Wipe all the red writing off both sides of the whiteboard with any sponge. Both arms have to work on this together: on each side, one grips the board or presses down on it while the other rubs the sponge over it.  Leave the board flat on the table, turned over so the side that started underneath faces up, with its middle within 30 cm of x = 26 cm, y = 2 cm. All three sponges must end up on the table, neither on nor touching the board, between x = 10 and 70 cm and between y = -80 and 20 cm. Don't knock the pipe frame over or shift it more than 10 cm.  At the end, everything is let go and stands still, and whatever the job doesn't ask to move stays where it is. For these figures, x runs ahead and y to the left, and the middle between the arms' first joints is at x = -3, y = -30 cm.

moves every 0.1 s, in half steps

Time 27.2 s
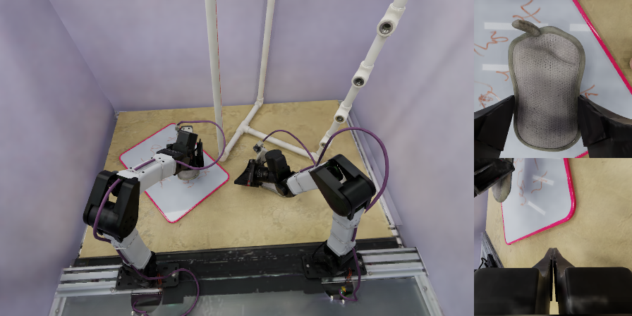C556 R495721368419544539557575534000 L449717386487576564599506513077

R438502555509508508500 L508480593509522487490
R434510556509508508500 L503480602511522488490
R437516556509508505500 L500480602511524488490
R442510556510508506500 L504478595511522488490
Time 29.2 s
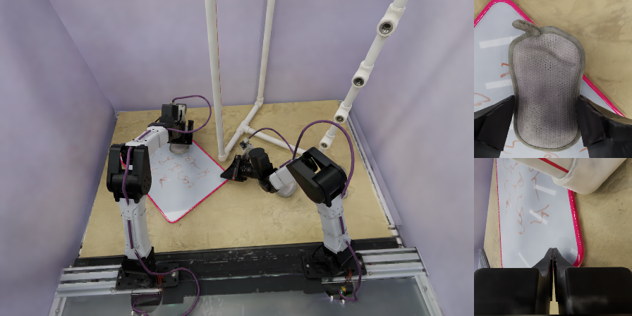C556 R483726378419539544556575535000 L437724420499577564600505495077

L514484539512508489490
L515478537513508488490
L515474537513508488490
L515476537513508488490
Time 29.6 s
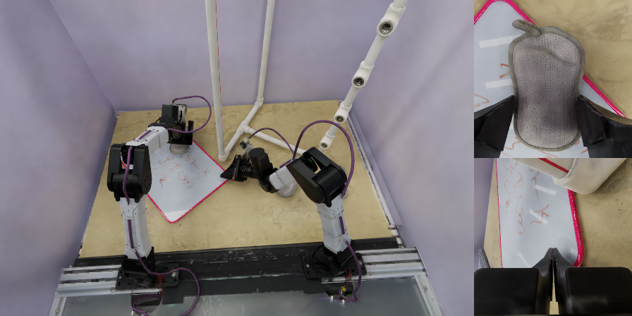C556 R483726378419539544556575535000 L437724420500577563600505494077

L515476537513508488490
L513478533512508489490
L511486521508506494490
L509494511504504496490
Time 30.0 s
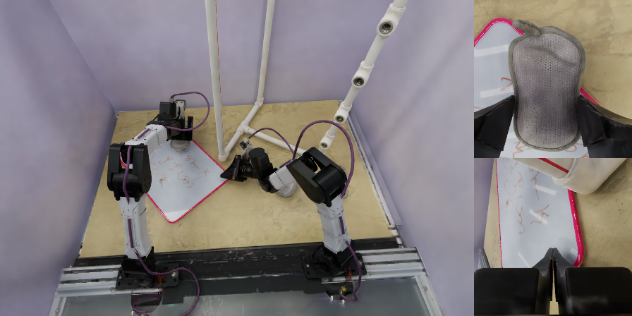C556 R482726378419539544556575535000 L438721425505574568600501492077

L506502503
L503504500
hold
hold
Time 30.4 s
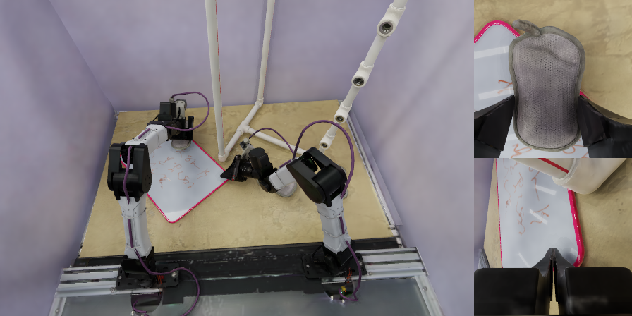C556 R482726378419539544556575535000 L439722425506573568600500491077

hold
R494508497499498499500 L500502497
R488514495499496499500 L500504497
R488520495 L500506497
R491524498 L500508497
R495520503 L500510497
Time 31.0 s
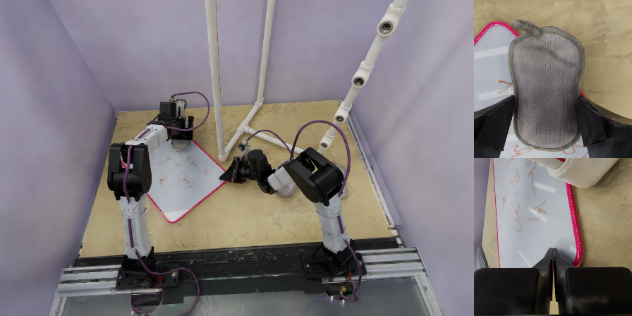C556 R481729377419540542555576535000 L439721425506573568600500491077

R496522504 L501512496
R505538497497500495500 L500516494
R513552488489500488500 L500518494
R524572479483500480500 L501528493
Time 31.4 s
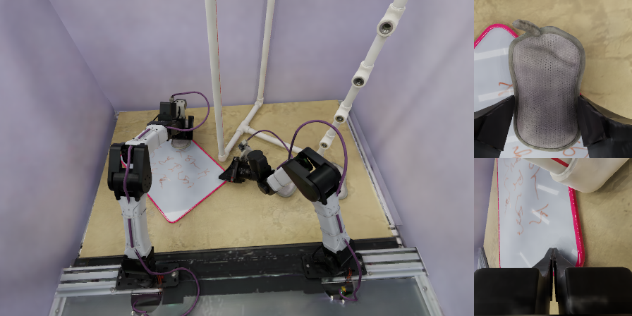C556 R481729377418537543553576537000 L439721426506572569600500491077

R532592470477502474500 L500540492
R532592470477502474500 L499548486493500502490
R532592470477502474500 L499554477490500502490
R532590470477502474500 L498552472487500502490
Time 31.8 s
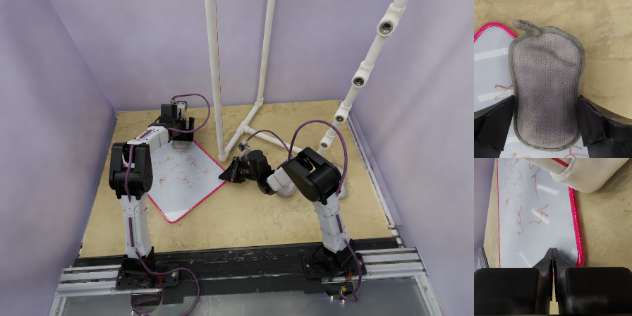C556 R481729377418537543553576537000 L439725426506573568600500491077

R532590470477502474500 L497546470487500502490
R532590470477502474500 L469538472489494503490
R532590470477502474500 L437536471488488505490
R532590470477502474500 L415534469488482505490
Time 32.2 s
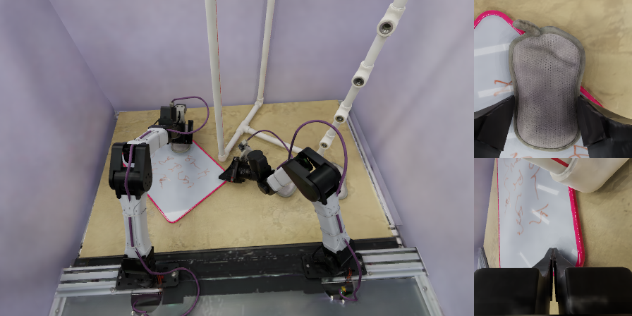C556 R481729377418537543553576537000 L436728425505574567600500493077

R532590470477502474500 L396528472490478505490
R532590470477502474500 L393528469490476505490
R532590470477502474500 L412528467489480503490
R532590470477502474500 L418528445487480502490
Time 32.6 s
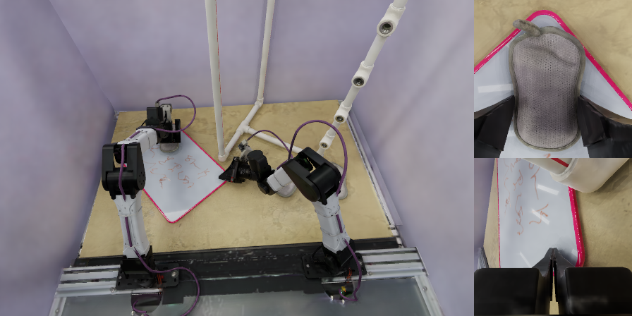C556 R481729377418537543553576537000 L422728425499573568600500502077

R532590470477502474500 L419528425485480502490
R532590470477502474500 L429528418485482502490
R532590470477502474500 L421526408483478501490
R532590470477502474500 L411528404482476502490
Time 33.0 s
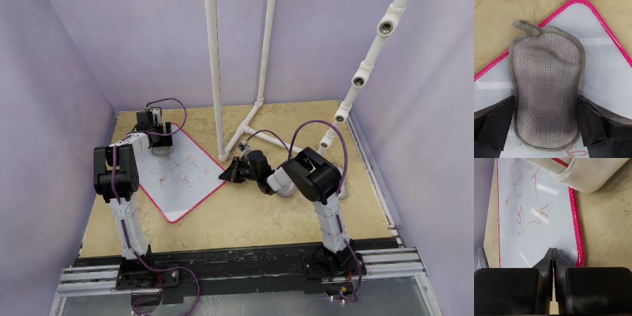C556 R481729377418537543553576537000 L413728420494572569600500509077

R532590470477502474500 L420526410483476501490
R532590470477502474500 L418526405482476500490
R532590470477502474500 L418530400482476500490
R532590470477502474500 L428528406482478500490
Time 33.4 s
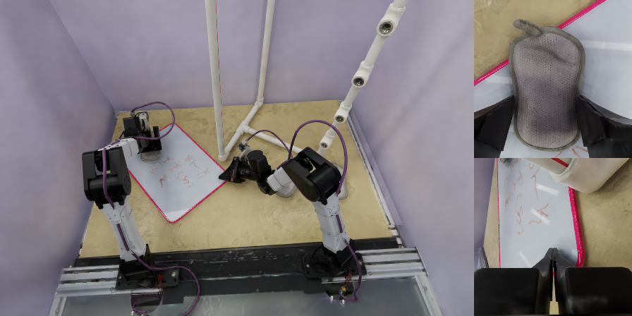C556 R481729377418537543553576537000 L401728413488572568598500518077

R532590470477502474500 L428530404482476500490
R532590470477502474500 L425530404482476500490
R532590470477502474500 L435530407482478500490
R532590470477502474500 L484528422481490497490
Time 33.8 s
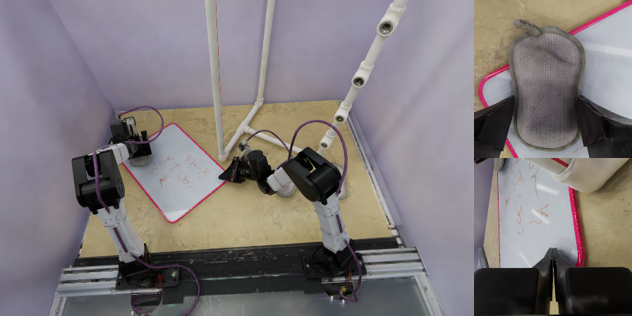C556 R481729377418537543553576537000 L391728406482572567596500527077

R532590470477502474500 L537528434483504495490
R532590470477502474500 L583528446483516492490
R532590470477502474500 L582526450483516492490
R532590470477502474500 L599526452483520492490
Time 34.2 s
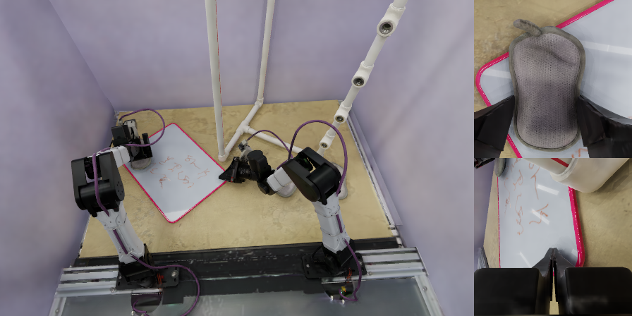C556 R481729377418537543553576537000 L395728404483572567597500524077

R532590470477502474500 L611528451483522492490
R532590470477502474500 L605526449484522494490
R532590470477502474500 L615526450483524492490
R532590470477502474500 L618528449483526492490
